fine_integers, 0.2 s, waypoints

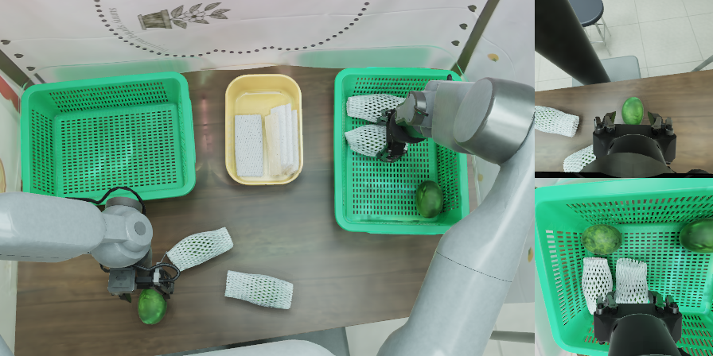R 470 -355 45, 15 16 -98, -98 15 -13, 64. L 205 160 95, -34 4 -94, 12 99 0, 71. Camera 134 -61 1325, 22 -3 -98, -15 -99 0
46983,-35490,4467,-19116,22120,272,6405,20459,16016,9483,-1732,-27900,-259,7068

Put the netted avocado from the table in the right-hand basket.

46983,-35490,4467,-19054,22196,201,7596,20514,15987,9466,-1764,-27915,-315,6937
